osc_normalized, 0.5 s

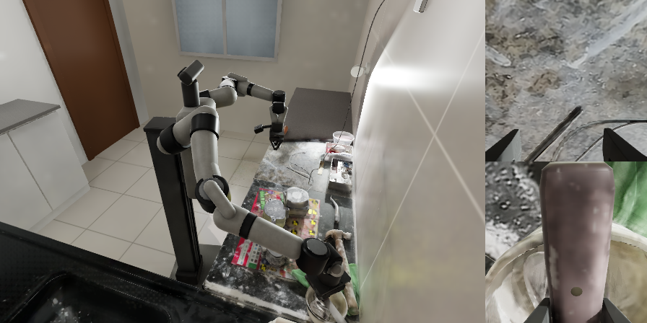R 498 -481 77, 0 0 -100, 87 50 0, 25. L 365 221 146, 0 -1 -100, 0 100 -1, 42. Base. Camera 308 -890 803, -8 82 -56, 100 10 0

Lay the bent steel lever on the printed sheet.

[-0.007, 0.007, -0.017, 0.004, 0.004, 0.012, 0.08, 0.000, 0.000, 0.000, 0.000, 0.000, 0.000, 0.06, 0.000, 0.000, 0.000]
